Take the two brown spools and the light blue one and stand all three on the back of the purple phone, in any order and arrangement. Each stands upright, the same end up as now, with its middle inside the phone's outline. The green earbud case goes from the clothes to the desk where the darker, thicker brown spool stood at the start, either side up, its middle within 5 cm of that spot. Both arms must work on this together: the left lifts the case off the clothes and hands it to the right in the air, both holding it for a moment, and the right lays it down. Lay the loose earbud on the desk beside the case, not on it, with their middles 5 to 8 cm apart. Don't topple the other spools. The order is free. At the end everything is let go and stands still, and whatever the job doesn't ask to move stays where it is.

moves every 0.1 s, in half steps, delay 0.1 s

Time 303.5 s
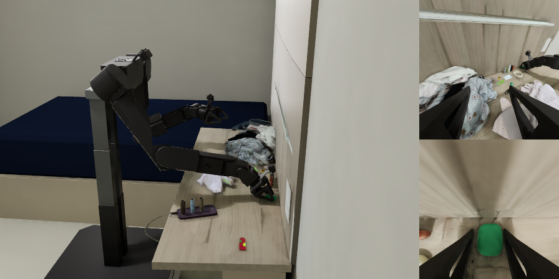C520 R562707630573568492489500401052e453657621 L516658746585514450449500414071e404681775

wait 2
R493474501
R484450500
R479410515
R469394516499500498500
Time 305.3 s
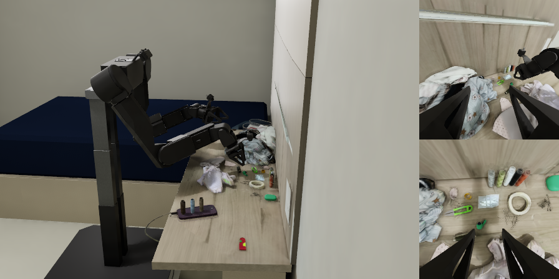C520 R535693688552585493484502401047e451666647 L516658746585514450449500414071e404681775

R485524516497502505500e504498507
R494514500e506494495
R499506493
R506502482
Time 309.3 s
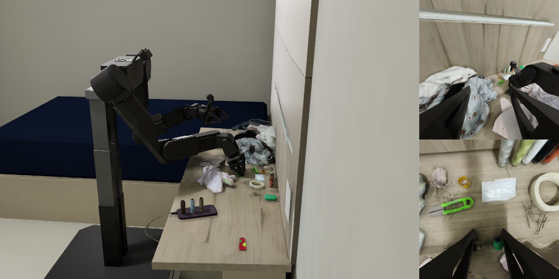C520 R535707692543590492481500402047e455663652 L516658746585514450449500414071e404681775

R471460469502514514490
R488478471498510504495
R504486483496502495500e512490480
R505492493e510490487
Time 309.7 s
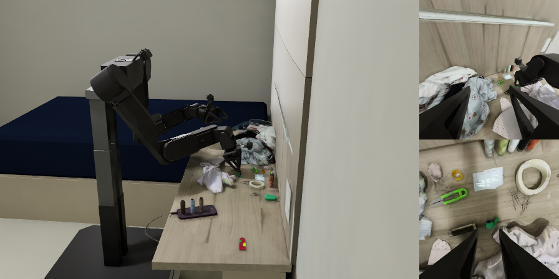C520 R530701690534594492474501404037e455663650 L516658746585514450449500414071e404681775

R507492489
R507492486
R507494486
R507496489
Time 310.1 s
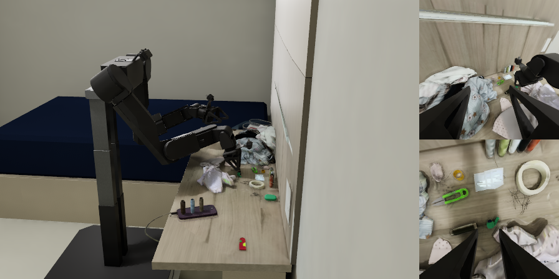C520 R530701690534594491474500403037e456662649 L516658746585514450449500414071e404681775

R505496493
R503496497
hold
hold
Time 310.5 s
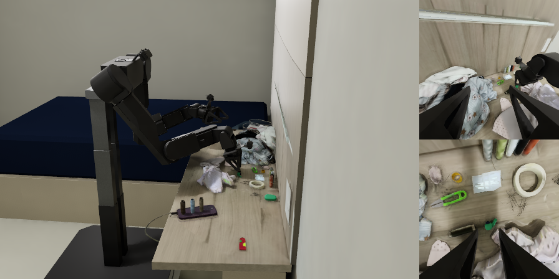C520 R530701689535593490474500403037e457662649 L516658746585514450449500414071e404681775

hold
R504518502501506504505
R511534504502512506505
R507540505502510509500
R498534513503504510500
R498526504504502507500e511490501
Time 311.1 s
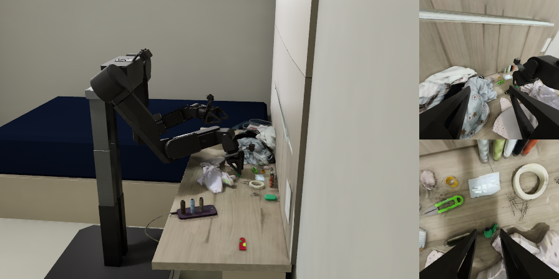C520 R533704688535593488470499405041e457661651 L516658746585514450449500414071e404681775

R498524501504504505500e512488495
R501514492
R493518482
R491518484
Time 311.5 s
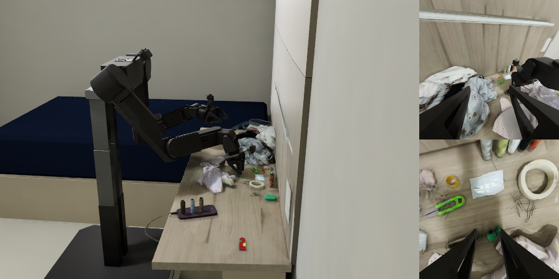C520 R534706689534593490469501405041e459660651 L516658746585514450449500414071e404681775

R490516495
R490512503
R491512505
R493512504
R491512505
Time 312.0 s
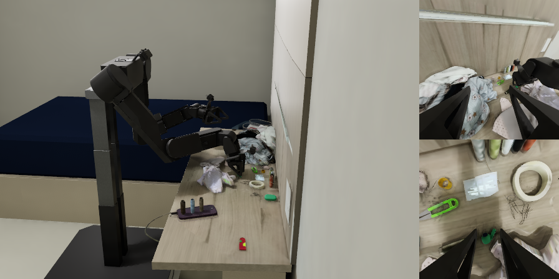C520 R534706687534593489468500405041e459660649 L516658746585514450449500414071e404681775

R494508502
R494508502
R496508501
R496506501
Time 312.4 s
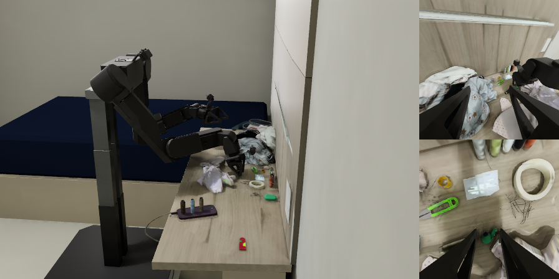C520 R534706687533594489468500405041e459660649 L516658746585514450449500414071e404681775

R496506501
R497502500
hold
hold
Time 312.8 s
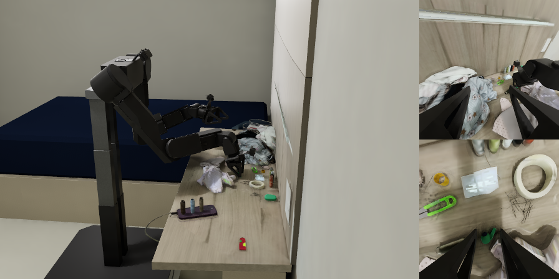C520 R533707687533594489468500405041e459660649 L516658746585514450449500414071e404681775

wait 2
R501498502500498500460
R501498502500498500460
R500498500500500500474
R500500500500500500482
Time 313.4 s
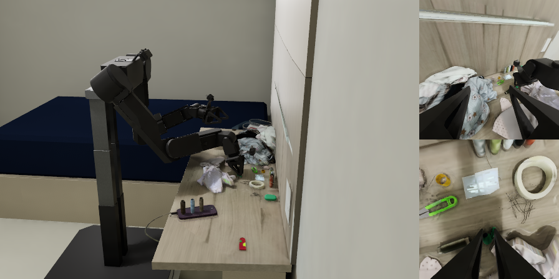C520 R533707687533594489469500405019e459660649 L516658746585514450449500414071e404681775

R501500502500500500482
R500500500500500500482
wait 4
R500470500
R502440499
R519416460498496494490
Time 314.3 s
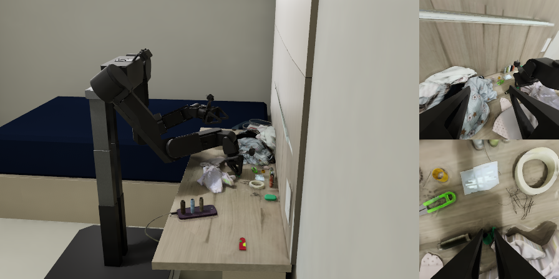C520 R531706688529595490468500405019e459659648 L516658746585514450449500414071e404681775

R536400422498496489490
R544430376495498485490e514460390
R540466363497498490490e499470391
R532488359495496494490
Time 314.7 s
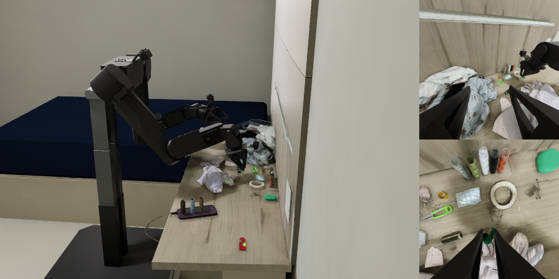C520 R535695672532594490470500404019e461654634 L516658746585514450449500414071e404681775

R532488365
R532486362500500494490
R532486356
R530504369499504496490
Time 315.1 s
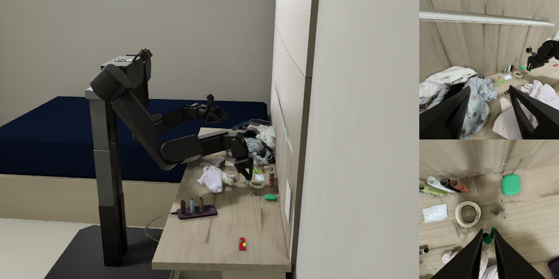C520 R540695647534594491475500403019e457651618 L516658746585514450449500414071e404681775

R526524386497504497490
R511554436
R504568468
R498552489
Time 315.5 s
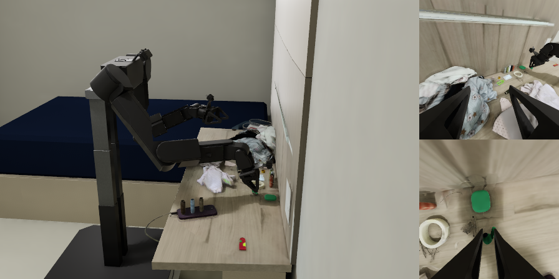C520 R545700629537592489475499403019e455649611 L516658746585514450449500414071e404681775

R493538504
R498522507
R503516503
R501510502
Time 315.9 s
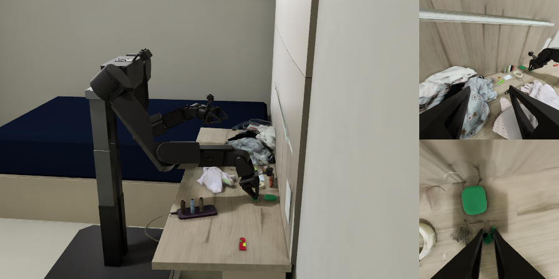C520 R545707628536593489474498403019e455650612 L516658746585514450449500414071e404681775

R498506501
R498506501
R497506503
R497506503
R498506501
R498506501
R497506503
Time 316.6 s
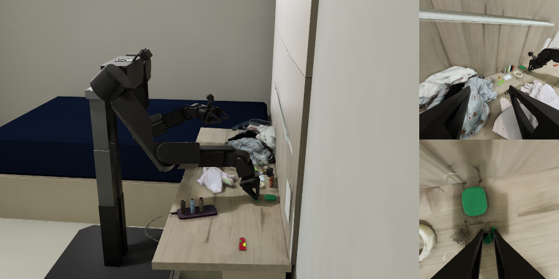C520 R545707628536593489474499403019e455650613 L516658746585514450449500414071e404681775

R497506503
R497506503
R498504501
R498504501
R498504501
R498504501
hold
R497504500
R497504500500500500514
R497504500500500500514
R497504500500500500513
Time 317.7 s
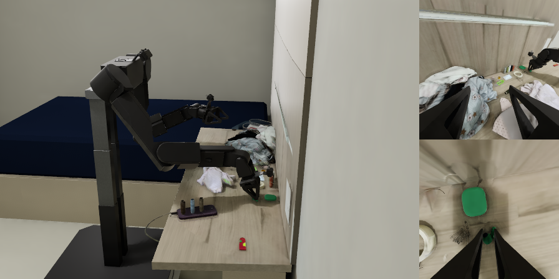C520 R545708628536593490473500404024e455650613 L516658746585514450449500414071e404681775

R501496502
R506490500
R506490500
R506490500
R500466503
R494442502
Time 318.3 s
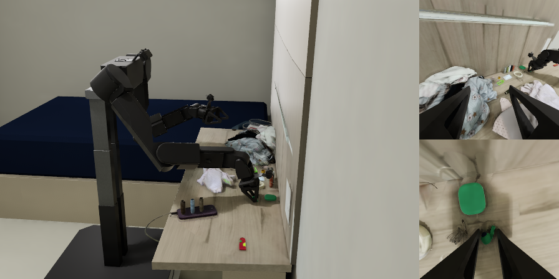C520 R544709628534593490472500404031e454651612 L516658746585514450449500414071e404681775

R487418503496496483500
R476410494489496472500
R456418501487496461500
R448424513486494449500
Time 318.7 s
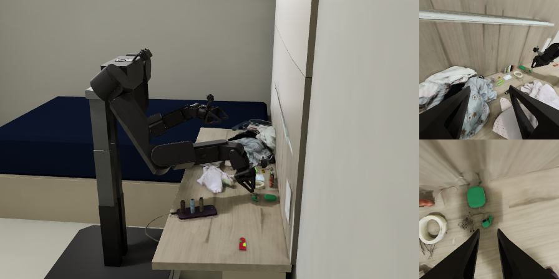C520 R540696628544589486471500404031e448652608 L516658746585514450449500414071e404681775

R450436519489492454500
R458444515492494462500
R483454502495498475500
R496468498498498489500
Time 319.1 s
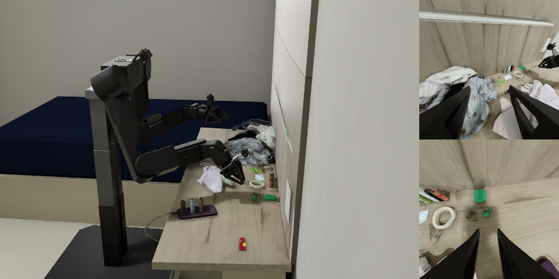C520 R530689631565574482474500403031e436658603 L516658746585514450449500414071e404681775

R503478492498500494500
R505480490
R505480490
R505480490
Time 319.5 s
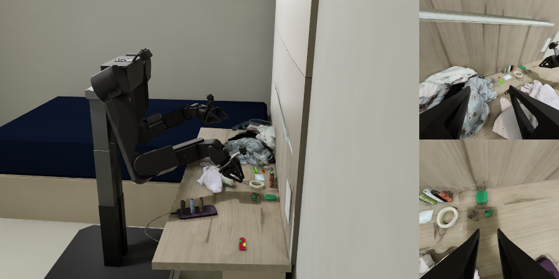C520 R530688632566573483474500403031e434659603 L516658746585514450449500414071e404681775

R503484492
R502490496
R502494499
R502496499
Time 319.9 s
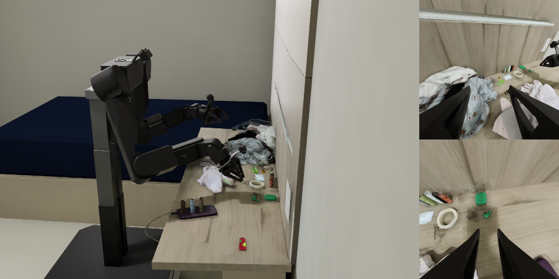C520 R530686631567572482474500403031e434658602 L516658746585514450449500414071e404681775

R502496499
hold
hold
hold
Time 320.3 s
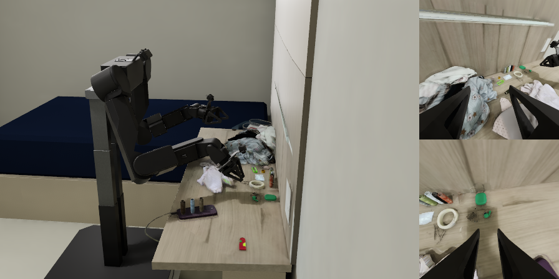C520 R530686631567572482474500403031e434658602 L516658746585514450449500414071e404681775

hold
hold
hold
hold
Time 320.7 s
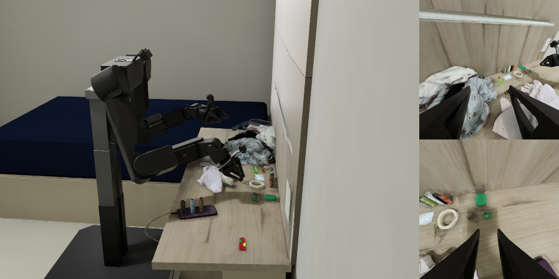C520 R530686631568572482474500403031e434658602 L516658746585514450449500414071e404681775

hold
hold
hold
hold
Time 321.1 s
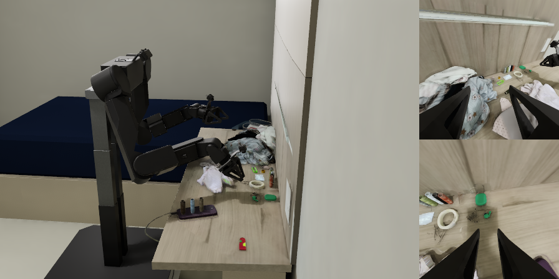C520 R530686631568572482474500403031e434658602 L516658746585514450449500414071e404681775

done
